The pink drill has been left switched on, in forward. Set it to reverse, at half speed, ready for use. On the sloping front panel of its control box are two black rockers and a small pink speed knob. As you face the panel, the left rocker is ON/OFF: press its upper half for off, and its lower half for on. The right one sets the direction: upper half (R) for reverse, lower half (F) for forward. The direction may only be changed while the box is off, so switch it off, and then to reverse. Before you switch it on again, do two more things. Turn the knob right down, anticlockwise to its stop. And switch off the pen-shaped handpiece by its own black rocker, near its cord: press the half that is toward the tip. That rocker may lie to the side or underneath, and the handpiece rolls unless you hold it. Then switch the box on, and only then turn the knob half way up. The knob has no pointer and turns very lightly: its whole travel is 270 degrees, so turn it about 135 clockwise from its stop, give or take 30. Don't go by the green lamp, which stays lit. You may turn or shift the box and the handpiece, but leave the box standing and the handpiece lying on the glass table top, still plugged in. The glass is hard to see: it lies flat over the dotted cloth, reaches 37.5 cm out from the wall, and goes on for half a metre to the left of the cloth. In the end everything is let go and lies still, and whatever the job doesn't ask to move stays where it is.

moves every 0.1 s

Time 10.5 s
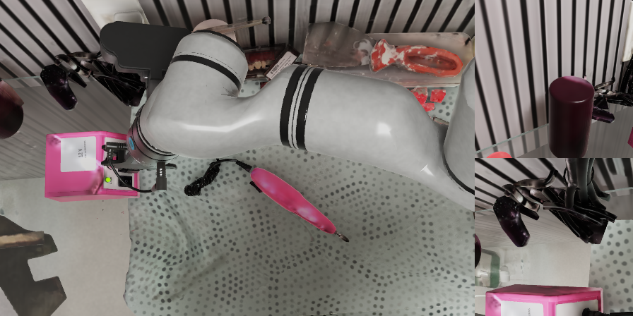C578 R455675285461592500592539501000e537585270 L398661279535557574591499459066e419618203

hold
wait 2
R499501499
R498502499
R497502498
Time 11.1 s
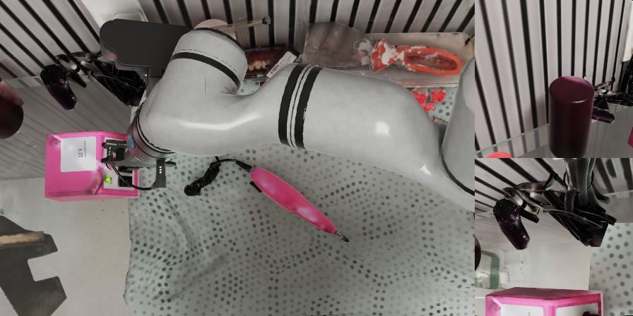C578 R455675286462592500592538501000e537585270 L398661279535557574591499459066e419618203

R496502497
R496502497
R496503497e494495500
R496502497e494493501
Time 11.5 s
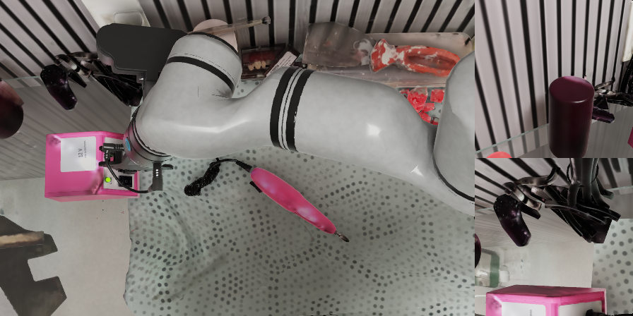C578 R454676285462592499592538501000e535584270 L398661279535557574591499459066e419618203

R497500499
R497499501
R496499501
R501497501
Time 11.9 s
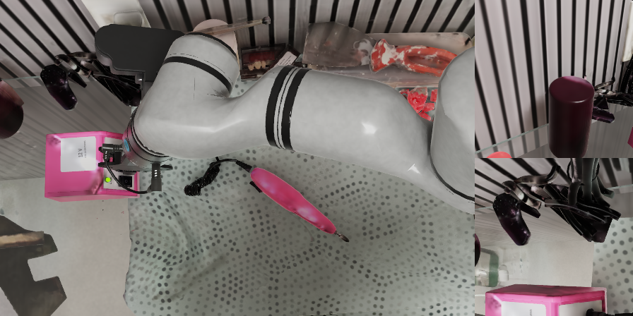C578 R454676284462592499592538501000e535583270 L398661279535557574591499459066e419618203

R506495501
R510493503500500504500
R512491506501501507500e532497510
R505490507500501514518e540505507
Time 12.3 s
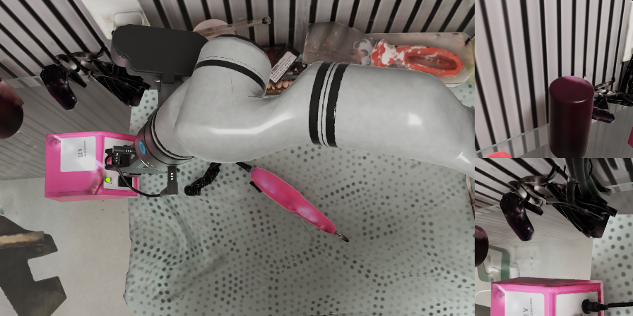C578 R456674283457590499590543502000e542583273 L398661279535557574591499459066e419618203

R497488509500501519518
R496491508499502520521
R496493505499502520509
R497498504498503515500
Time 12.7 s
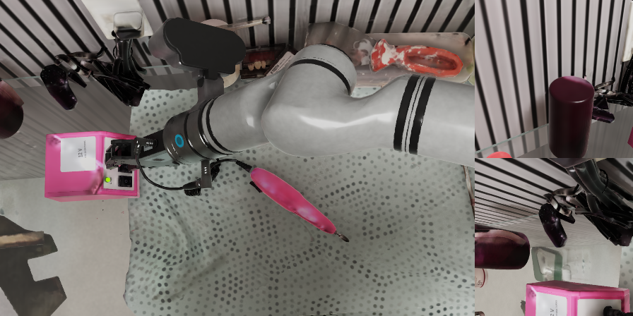C578 R453669285433575498574567504023e557591270 L398661279535557574591499459066e419618203

R498502503498503510500
R495502500498501507500
R496501496498500503500
R498501496
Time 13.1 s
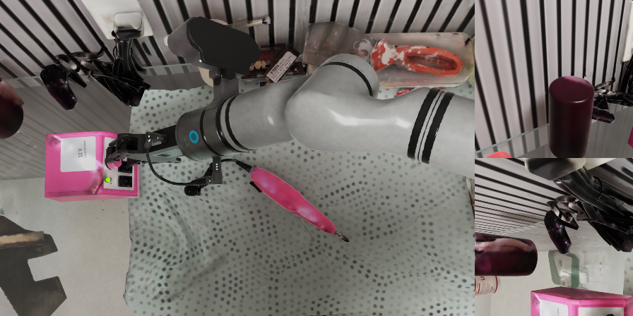C578 R453669287426568499568574501024e561597267 L398661279535557574591499459066e419618203

R499501496
R499501497
R499501497
R499500498
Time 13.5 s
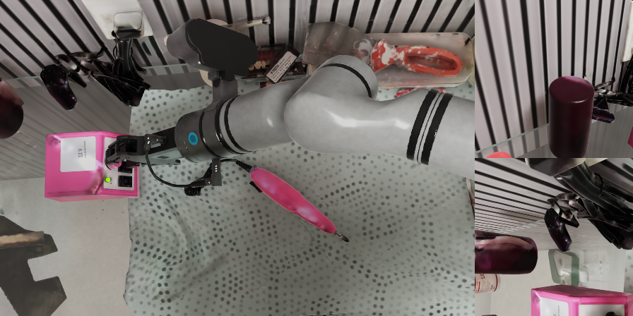C578 R453670286426568499568574501024e561597267 L398661279535557574591499459066e419618203

hold
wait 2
R498502500
R497503500
R496503500
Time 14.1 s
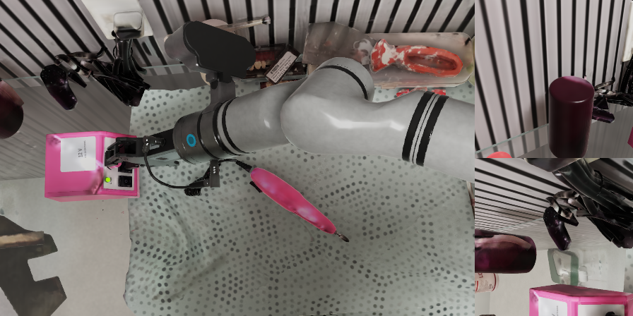C578 R452671286427568499568573502024e560598266 L398661279535557574591499459066e419618203

R496502500
R496501500
R496501500
R497500501500501501495
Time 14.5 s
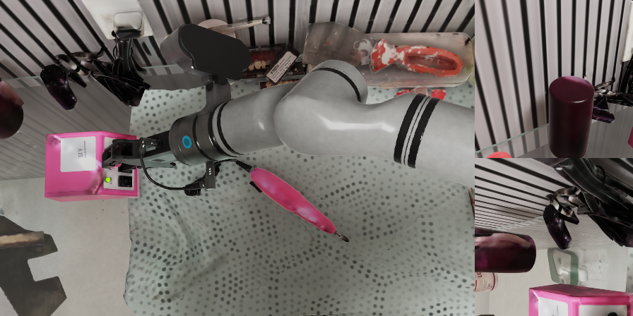C578 R451671286427568498568573501023e558598266 L398661279535557574591499459066e419618203

R499499501500501501495
R500500501500500500495
R501501501500500500495
R500500501500501500495
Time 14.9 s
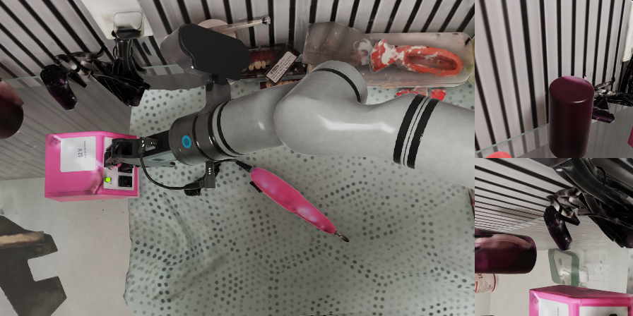C578 R451672286426568499568574501016e558598266 L398661279535557574591499459066e419618203

R499499500500500500495
R500500501501500500495
R501500502500501500495
R500499501500500500495
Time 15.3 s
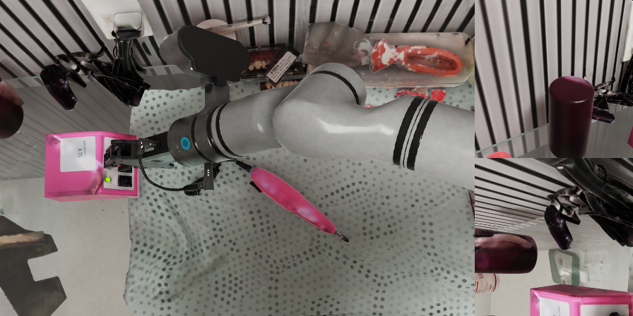C578 R450671286426568499568574501015e558598266 L398661279535557574591499459066e419618203

R500499501503497500509
R500500501507494500500
R500500501515486501500
R500500501522480501500
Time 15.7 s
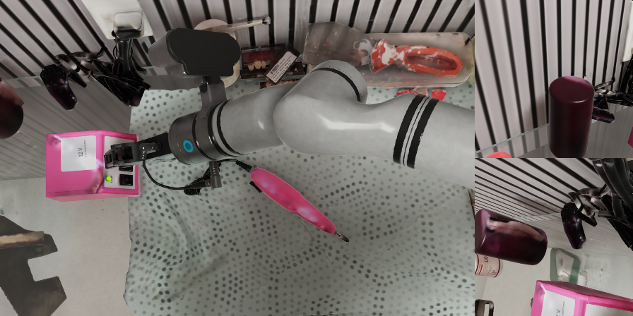C578 R451671286426568499565572525015e558598266 L398661279535557574591499459066e419618203

R500500499528475501500e500498501
R499500498533470501500e500498501
R500499499534469500500
R501499501535469500500
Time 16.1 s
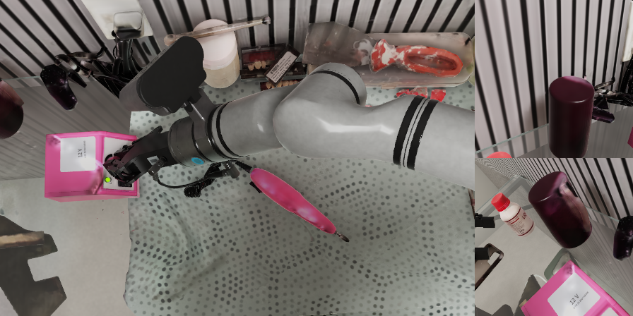C578 R450671286426567499541546579015e558598266 L398661279535557574591499459066e419618203

R500499501535468501500
R501500501535468501500
R500500501534469501500
R500501500534469500500
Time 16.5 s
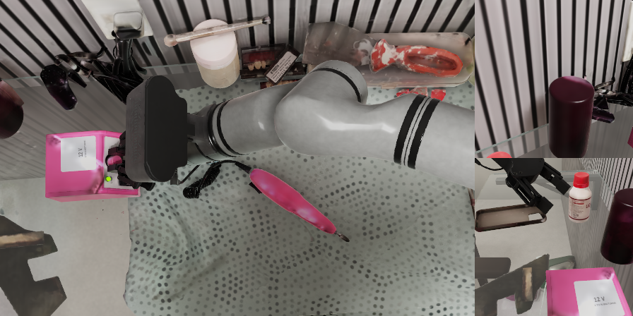C578 R450671286426567499495496600015e558598266 L398661279535557574591499459066e419618203

R500501499530473500500
R500501499526477500500
R500501500517485500500
R501501500510491500500
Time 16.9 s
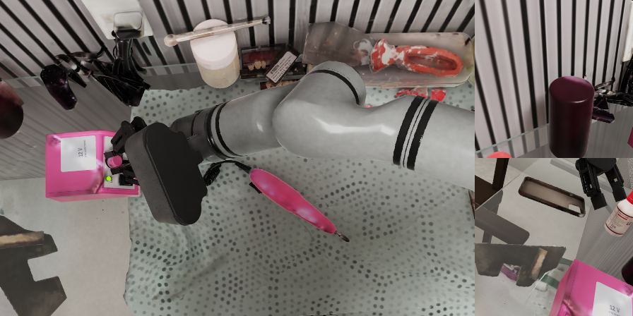C578 R450671286426567499468466589015e558598266 L398661279535557574591499459066e419618203

R501501500504496500500
hold
hold
hold
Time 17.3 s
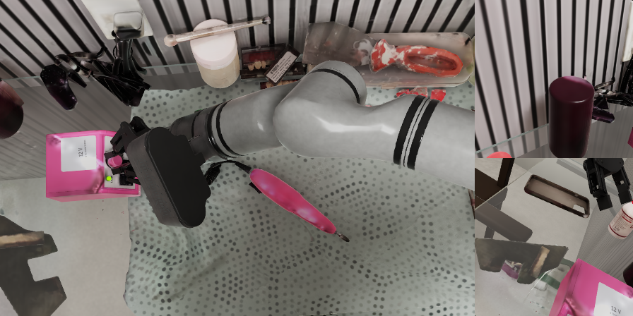C578 R450671286426567499465463586015e558598266 L398661279535557574591499459066e419618203

hold
R500501500500500500514
R500501500500500500508
hold
